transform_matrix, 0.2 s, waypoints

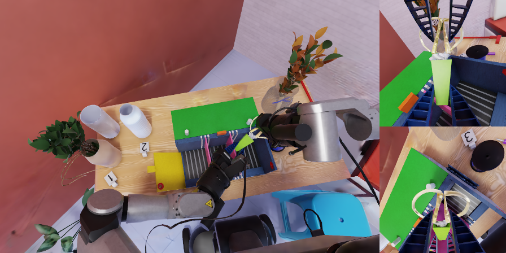R 382 -127 261, 36 -1 -93, -79 -53 -30, 29. L 350 -47 204, 61 -72 -31, -79 -54 -29, 24. Camera 199 138 895, 37 -2 -93, -19 -98 -5
right matrix: 0.490 -0.792 0.363 0.382 -0.847 -0.531 -0.014 -0.127 0.204 -0.300 -0.932 0.261; gripper: 0.029
left matrix: -0.042 -0.788 0.614 0.350 -0.427 -0.541 -0.724 -0.047 0.903 -0.293 -0.314 0.204; gripper: 0.024

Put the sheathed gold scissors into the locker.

right matrix: 0.495 -0.791 0.359 0.380 -0.846 -0.534 -0.009 -0.124 0.199 -0.299 -0.933 0.260; gripper: 0.000
left matrix: -0.047 -0.788 0.614 0.350 -0.424 -0.541 -0.727 -0.050 0.905 -0.294 -0.308 0.206; gripper: 0.000
